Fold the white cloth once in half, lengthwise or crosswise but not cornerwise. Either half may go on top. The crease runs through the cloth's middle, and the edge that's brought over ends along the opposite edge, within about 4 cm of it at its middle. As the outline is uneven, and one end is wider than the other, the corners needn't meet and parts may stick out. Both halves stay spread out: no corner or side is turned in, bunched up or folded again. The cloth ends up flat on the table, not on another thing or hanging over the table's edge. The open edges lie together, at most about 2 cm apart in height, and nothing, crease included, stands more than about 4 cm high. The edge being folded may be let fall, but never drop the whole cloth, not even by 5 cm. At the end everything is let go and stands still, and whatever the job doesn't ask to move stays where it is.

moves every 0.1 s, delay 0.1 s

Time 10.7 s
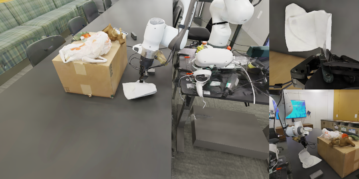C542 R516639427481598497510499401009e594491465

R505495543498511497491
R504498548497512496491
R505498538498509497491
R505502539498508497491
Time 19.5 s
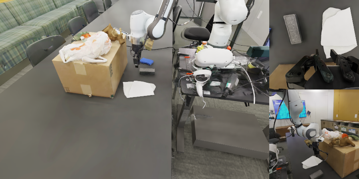C542 R513644475501600500476500403037e589493484

hold
hold
R498499501
R498499501
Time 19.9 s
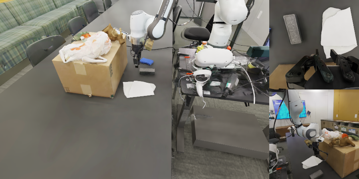C542 R513644475501600500476500403037e589493484

done
